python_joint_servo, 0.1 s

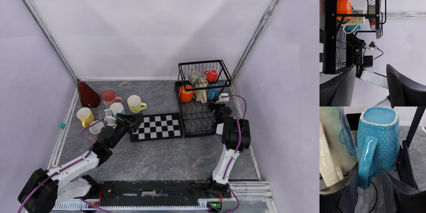R joints -14 122 50 69 -15 -1, 522 -385 80, 100 3 -5, 3 -100 -1, 37. L joints -36 67 28 36 -4 -88, 306 58 239, 85 -52 -6, 3 -6 100, 48. Camera -94 -40 981, 53 0 -85, 0 -100 0
right.servo_j([-0.245, 2.129, 0.867, 1.205, -0.260, -0.017])
right.gripper.move(0.037)
left.servo_j([-0.627, 1.177, 0.497, 0.627, -0.071, -1.528])
left.gripper.move(0.048)

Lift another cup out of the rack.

right.servo_j([-0.261, 2.129, 0.863, 1.219, -0.233, -0.022])
right.gripper.move(0.035)
left.servo_j([-0.654, 1.206, 0.492, 0.711, -0.134, -1.558])
